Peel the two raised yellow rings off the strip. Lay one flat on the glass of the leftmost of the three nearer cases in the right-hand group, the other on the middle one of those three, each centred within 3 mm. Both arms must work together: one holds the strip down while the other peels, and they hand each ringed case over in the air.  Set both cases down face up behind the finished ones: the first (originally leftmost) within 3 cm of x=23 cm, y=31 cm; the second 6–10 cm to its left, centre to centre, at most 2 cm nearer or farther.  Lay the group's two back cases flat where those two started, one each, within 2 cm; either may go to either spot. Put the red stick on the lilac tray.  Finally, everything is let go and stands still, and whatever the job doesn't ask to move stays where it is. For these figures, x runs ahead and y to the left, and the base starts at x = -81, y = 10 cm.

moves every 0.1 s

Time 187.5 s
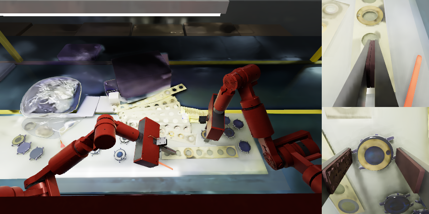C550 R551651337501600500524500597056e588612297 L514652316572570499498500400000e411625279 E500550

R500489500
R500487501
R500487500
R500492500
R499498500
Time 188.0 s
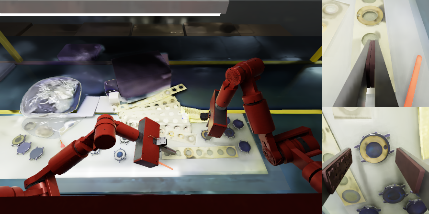C550 R552646337501600500524499597056e587610299 L514652316572570499498500400000e411625279 E500550

hold
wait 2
R493501495e497501499
R477503481e487504494
R460505465e477507489
R453505455e473508486
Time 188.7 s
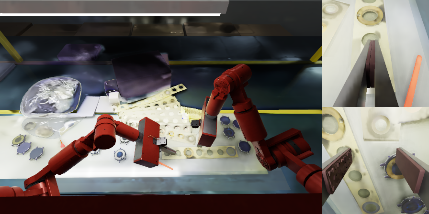C550 R539647327500600501525499597056e582612296 L514652316572570499498500400000e411625279 E500550

R459503457e475506487
R473501471e484503491
R490500489e494501497
R498500498
hold
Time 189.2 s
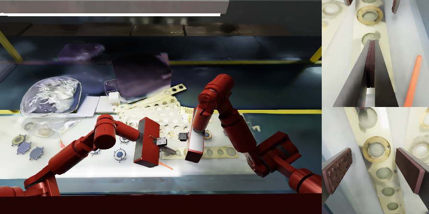C550 R529648316500600500523500597056e575614293 L514652316572570499498500400000e411625279 E500550

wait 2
R500501500500500500495
R500503501500500500495
R500504501500500500493
R500504501500500500495
R500505501
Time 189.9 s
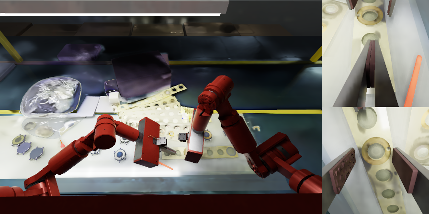C550 R529649316500600500523500597047e576614292 L514652316572570499498500400000e411625279 E500550

R500505501
R500504501e507498504
R500504501e507498505
R501502502
hold
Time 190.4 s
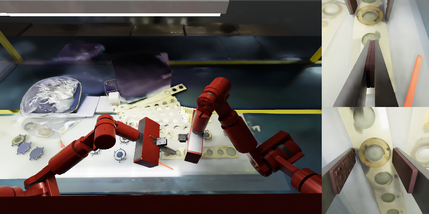C550 R530651317500600500524500597047e577614293 L514652316572570499498500400000e411625279 E500550

hold
hold
R499502500
R499504500
R500504500
R500504500
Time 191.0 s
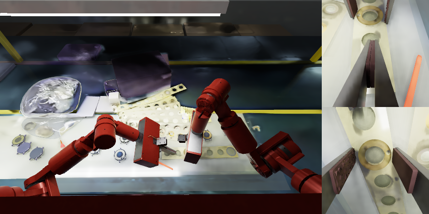C550 R529653317500600500523500597047e578615293 L514652316572570499498500400000e411625279 E500550

R500503500
R500500500
R499500501500500500495
R500500500500500500495
R500500500500500500490
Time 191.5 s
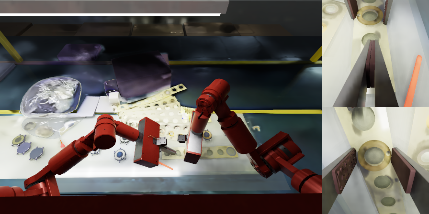C550 R529653317500600500523500597042e578615293 L514652316572570499498500400000e411625279 E500550

R500500500500500500490
R500500500500500500490
R500500500500500500490
R500500500500500500495
R500500500500500500495
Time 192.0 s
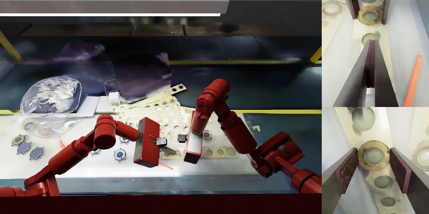C550 R529653317500600500523500597039e578615293 L514652316572570499498500400000e411625279 E500550

R500493500500500500495
R500487500500500500505
R500484500
R500484501
R500491500
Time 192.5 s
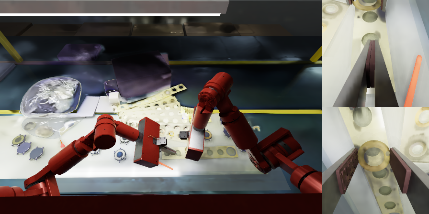C550 R530648318501600500524499597039e577612295 L514652316572570499498500400000e411625279 E500550

R500497500
Re503497503
hold
hold
hold
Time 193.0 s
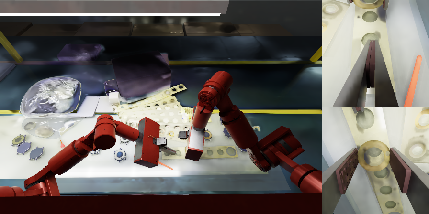C550 R529647317500600500523500597039e577612296 L514652316572570499498500400000e411625279 E500550

hold
R501500501500502500500e501500501
R506500505500508500500e504500501
R513500511500516500500e508501501
R520500516500524500500e512501501
